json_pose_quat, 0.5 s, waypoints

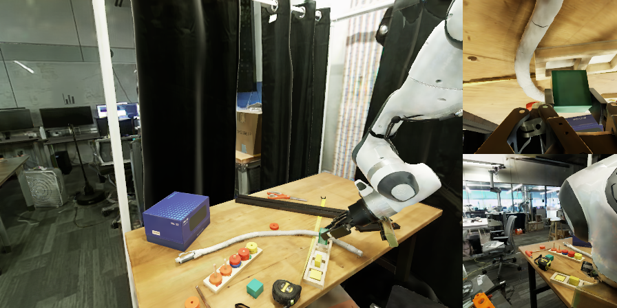R 405 -200 55, 66 28 -70, -29 95 10, 37. Camera 137 472 527, 70 -66 -27, -70 -72 -5
{"arm": {"position": [0.405, -0.200, 0.055], "rotation": [0.373, -0.115, 0.915, 0.104], "gripper": 0.037}}

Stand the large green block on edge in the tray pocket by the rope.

{"arm": {"position": [0.404, -0.203, 0.044], "rotation": [0.366, -0.114, 0.918, 0.106], "gripper": 0.000}}
